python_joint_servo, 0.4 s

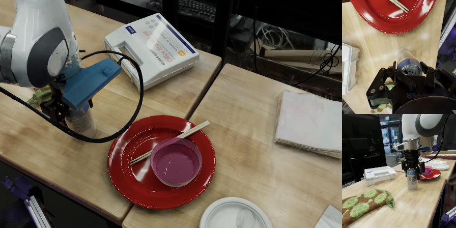R joints 28 -17 18 -152 7 136 -66, 283 289 72, 0 0 -100, -97 -26 0, 80. Camera 142 -252 719, 39 48 -78, 78 -63 0
arm.servo_j([0.480, -0.291, 0.320, -2.659, 0.126, 2.377, -1.148])
arm.gripper.move(0.080)

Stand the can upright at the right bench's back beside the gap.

arm.servo_j([0.478, -0.289, 0.322, -2.655, 0.121, 2.377, -1.146])
arm.gripper.move(0.027)
